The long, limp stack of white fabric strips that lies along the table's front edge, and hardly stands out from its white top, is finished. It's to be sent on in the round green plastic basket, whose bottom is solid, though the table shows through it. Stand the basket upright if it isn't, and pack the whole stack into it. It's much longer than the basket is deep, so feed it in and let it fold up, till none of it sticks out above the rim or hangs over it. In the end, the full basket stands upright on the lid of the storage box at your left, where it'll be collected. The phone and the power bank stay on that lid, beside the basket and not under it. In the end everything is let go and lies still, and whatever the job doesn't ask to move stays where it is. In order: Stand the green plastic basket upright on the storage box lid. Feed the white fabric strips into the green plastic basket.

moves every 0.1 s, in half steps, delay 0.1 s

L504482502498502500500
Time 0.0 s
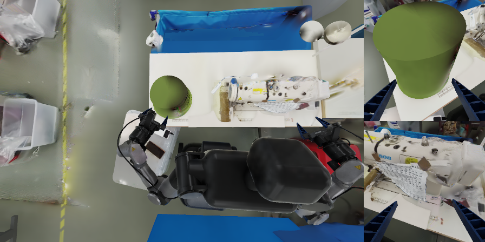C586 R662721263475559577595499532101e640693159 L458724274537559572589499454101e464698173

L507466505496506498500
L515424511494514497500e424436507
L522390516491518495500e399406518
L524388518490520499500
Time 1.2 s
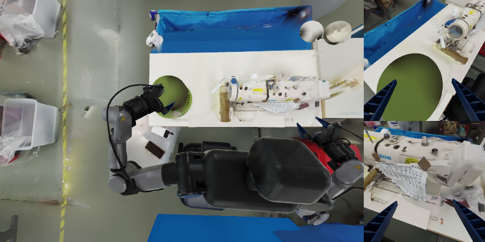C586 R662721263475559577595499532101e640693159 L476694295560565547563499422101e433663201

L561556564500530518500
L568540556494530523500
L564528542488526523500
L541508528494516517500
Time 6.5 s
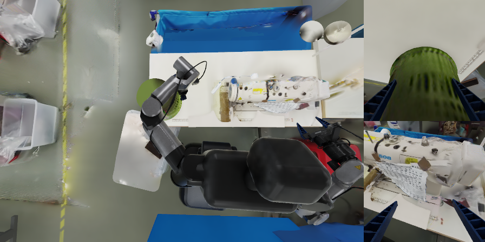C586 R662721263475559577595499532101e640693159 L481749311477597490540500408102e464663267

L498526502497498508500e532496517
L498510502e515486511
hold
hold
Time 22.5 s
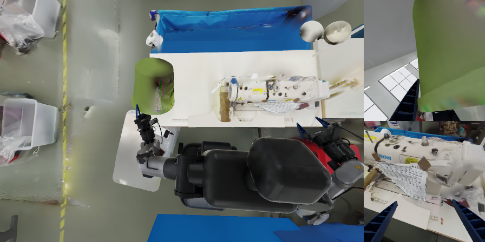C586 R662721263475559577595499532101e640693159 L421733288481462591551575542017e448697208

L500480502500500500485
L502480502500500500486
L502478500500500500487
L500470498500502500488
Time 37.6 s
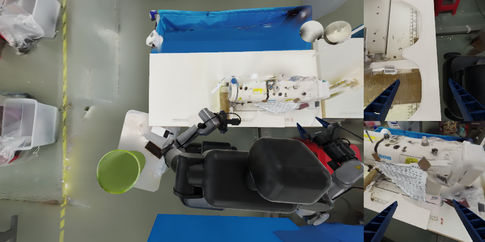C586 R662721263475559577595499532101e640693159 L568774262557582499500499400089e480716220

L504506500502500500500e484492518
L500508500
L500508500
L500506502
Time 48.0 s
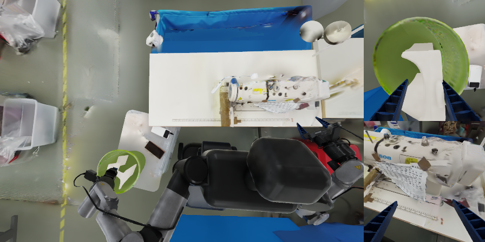C586 R662721263475559577595499532101e640693159 L394724184475597505535504594058e462626157

L508588499497500494490
L496586502499500494490
L487580507
L481574512500502498490
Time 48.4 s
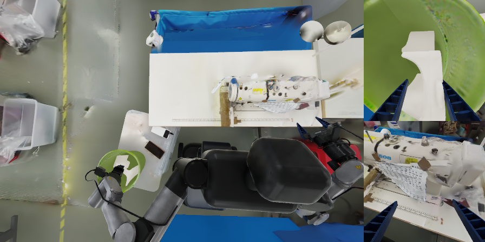C586 R662721263475559577595499532101e640693159 L395742184479598504535503594058e456635159

L472562517
L462552522
L460542522
L464536522
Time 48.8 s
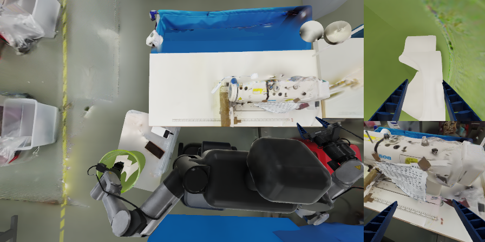C586 R662721263475559577595499532101e640693159 L389754186480598504535504594058e449645163

L475526514
L483516514
L493506507
L497500506
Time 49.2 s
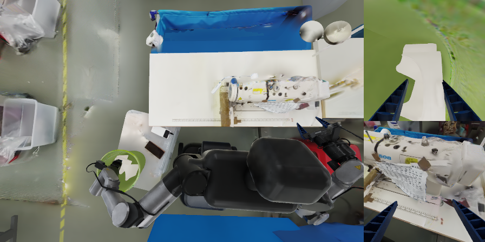C586 R662721263475559577595499532101e640693159 L384759188480598504535504594058e446651166

L498500504
L498500504
L498500504
L498500504
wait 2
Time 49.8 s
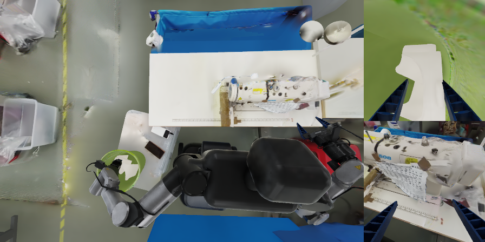C586 R662721263475559577595499532101e640693159 L384759188480598504535503593058e445651167

hold
hold
L500500500500500500525
L500500500500500498525
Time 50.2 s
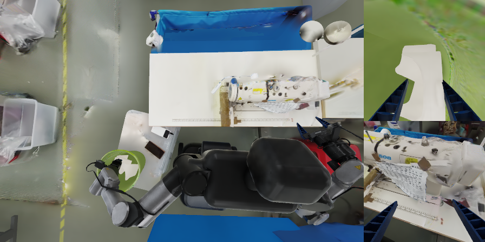C586 R662721263475559577595499532101e640693159 L384759189480598504536503593060e445651167

L500500500500500500520
hold
hold
hold
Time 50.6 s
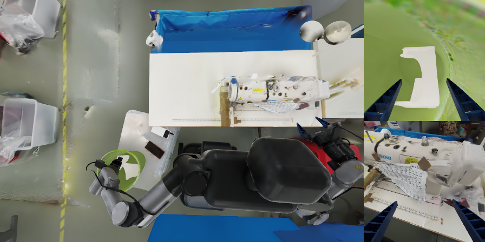C586 R662721263475559577595499532101e640693159 L384759189480598504536503593082e445651167

hold
L500484498
L500468498
L498428502500500500508
L498396502500500500508
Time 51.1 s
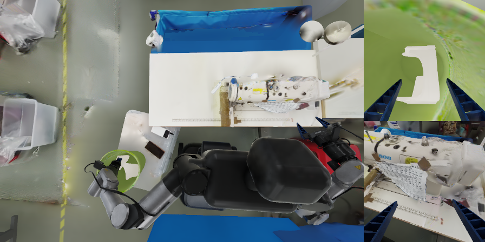C586 R662721263475559577595499532101e640693159 L384754188481598504535503593083e446647166

L496382500498500500510
L498384500498500500507
L496396500500502502508
L498408498500502502505
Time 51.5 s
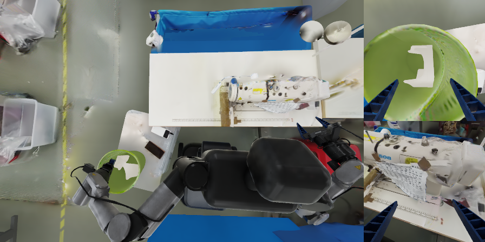C586 R662721263475559577595499532101e640693159 L384731189481598504535503594096e450634164

L498436500
L498460502
L500482502
L500496500
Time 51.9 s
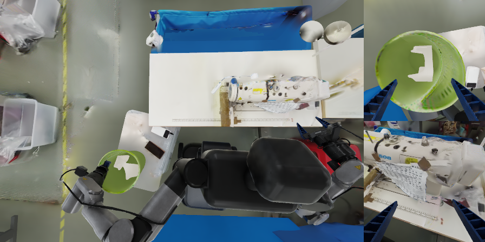C586 R662721263475559577595499532101e640693159 L384719189481598504535504593099e453629164

hold
hold
hold
hold
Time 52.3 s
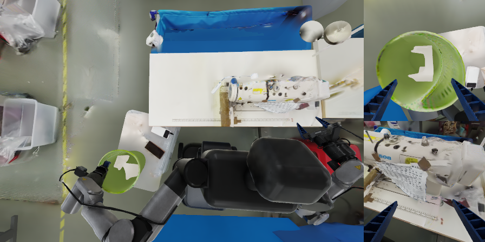C586 R662721263475559577595499532101e640693159 L384719188481598503535504593099e453628164

hold
hold
hold
hold
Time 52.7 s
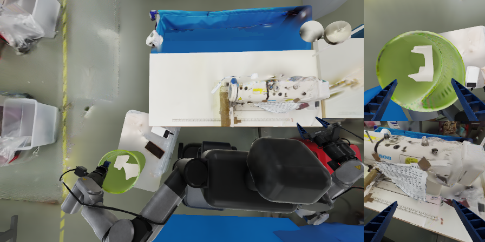C586 R662721263475559577595499532101e640693159 L384719188481598503536504593099e453628164

hold
hold
hold
hold
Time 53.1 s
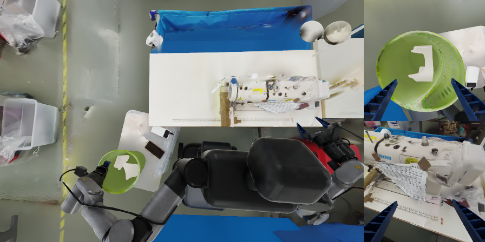C586 R662721263475559577595499532101e640693159 L384719189481598504536504593099e453628164

done
